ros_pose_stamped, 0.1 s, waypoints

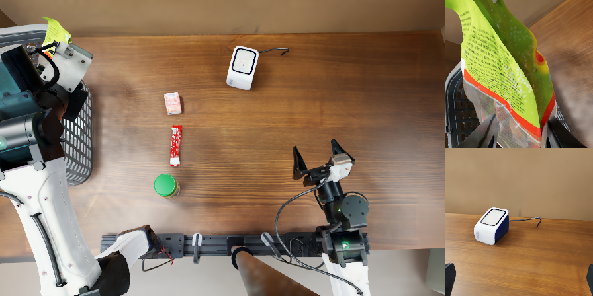R 245 -212 192, 98 18 -4, 18 -98 -3, 104. L 331 360 399, 74 28 -61, -22 -76 -61, 34. Camera 26 33 893, 30 0 -95, -1 -100 0
right_pose: {position: {x: 0.2445, y: -0.2123, z: 0.1922}, orientation: {x: -0.718, y: -0.056, z: -0.690, w: 0.074}}
right_gripper: {position: 0.1038}
left_pose: {position: {x: 0.3308, y: 0.3602, z: 0.3987}, orientation: {x: -0.868, y: 0.232, z: -0.357, w: 0.258}}
left_gripper: {position: 0.0344}

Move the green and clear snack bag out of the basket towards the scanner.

right_pose: {position: {x: 0.2445, y: -0.2123, z: 0.1927}, orientation: {x: -0.717, y: -0.056, z: -0.690, w: 0.074}}
left_pose: {position: {x: 0.3365, y: 0.3168, z: 0.3679}, orientation: {x: -0.854, y: 0.297, z: -0.333, w: 0.266}}
left_gripper: {position: 0.0068}
